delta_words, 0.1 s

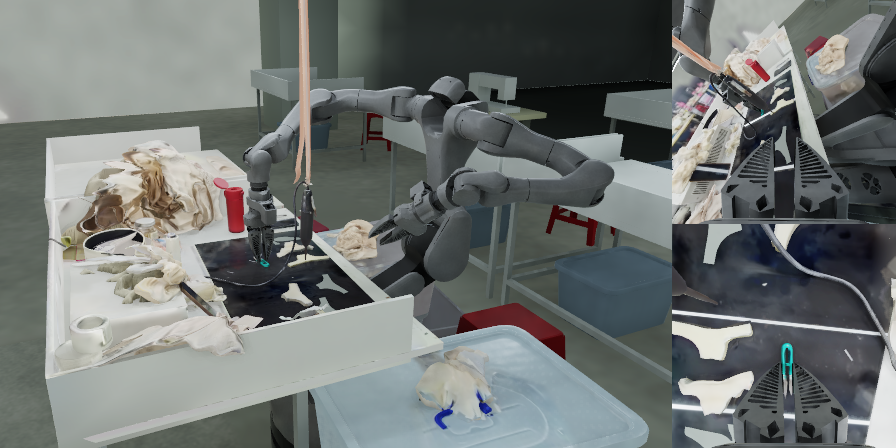R -246 783 1816, 0 100 -1, -87 -1 -49, 17. L 123 634 1621, -63 61 48, 77 57 28, 37. Camera 803, 0 34 94, 100 0 0

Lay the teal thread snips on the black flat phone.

R left 1 down 2 away 4 cw 1 close 7 L right 0 tipaway 0 open 3
